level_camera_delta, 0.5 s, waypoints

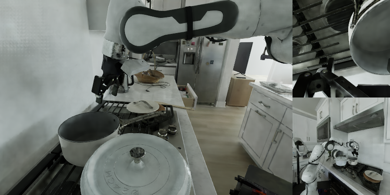R -143 208 517, -25 96 11, -40 0 -91, 84. Camera 425, 1 36 93, 100 -4 0

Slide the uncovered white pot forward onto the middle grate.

R502588512498497493470
